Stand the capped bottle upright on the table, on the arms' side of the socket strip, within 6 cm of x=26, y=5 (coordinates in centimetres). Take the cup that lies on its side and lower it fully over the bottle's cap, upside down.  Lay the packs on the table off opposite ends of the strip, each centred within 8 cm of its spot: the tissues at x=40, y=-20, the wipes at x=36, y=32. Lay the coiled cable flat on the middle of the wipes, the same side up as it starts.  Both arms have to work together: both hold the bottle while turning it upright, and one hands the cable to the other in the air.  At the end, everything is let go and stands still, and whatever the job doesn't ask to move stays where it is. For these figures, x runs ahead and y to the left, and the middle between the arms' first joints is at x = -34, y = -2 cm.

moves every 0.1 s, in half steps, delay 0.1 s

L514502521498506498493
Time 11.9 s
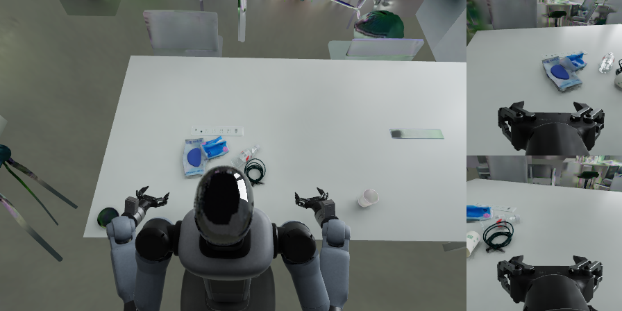C562 R582807366486556582598496520103e573759218 L415808369525559577595499470104e427770225

L525506542496514496494
L544508573494524494495e378530580
L553514592489528491500e289474604
L560516606489532491500
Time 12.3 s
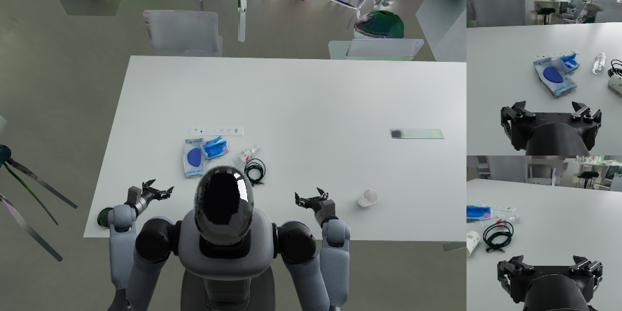C562 R582807366486556582598496520103e573759218 L423809380536561571591494459098e409773237

L558528602486534495500
L558524608487532493491e364460689
L555522610487532493491e407466696
L551522610487530493493
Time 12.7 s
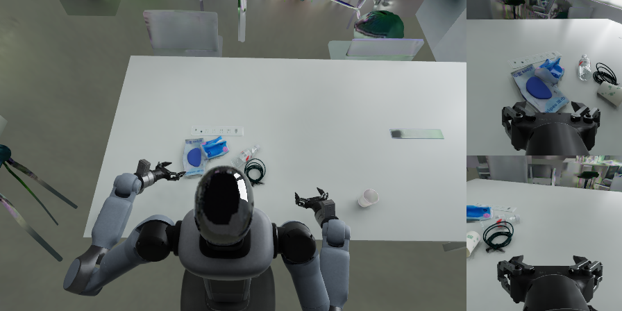C562 R582807366486556582598496520103e573759218 L438813400556563554577484439093e374765270

L549518613489530493500
L549518611489530493500e514504679
L549516613489526493500e533500674
L546518607490524495500
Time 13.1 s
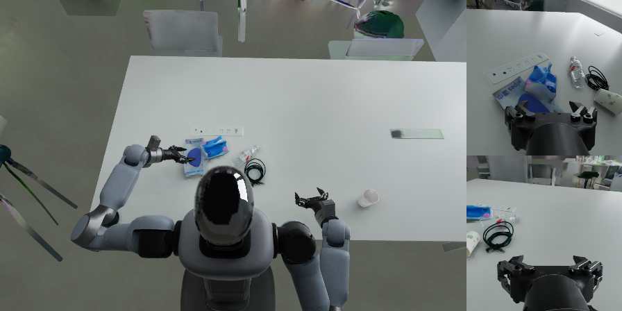C562 R582807366486556582598496520103e573759218 L451816420570563534560474424089e372765306

L548518599492524495500
L536522572494514496500
L525526544
L511520515
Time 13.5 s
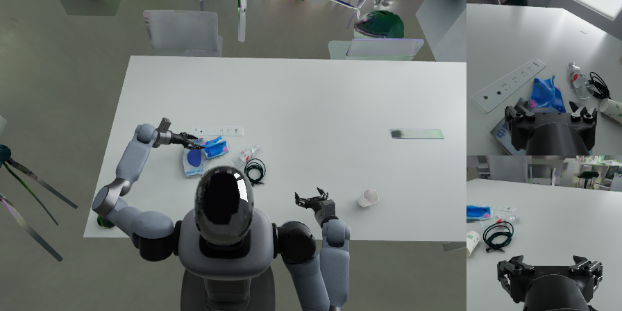C562 R582807366486556582598496520103e573759218 L461820436576561520547468418089e382766332

L504508506e501492508
L496500504e494490506
L496500502
hold
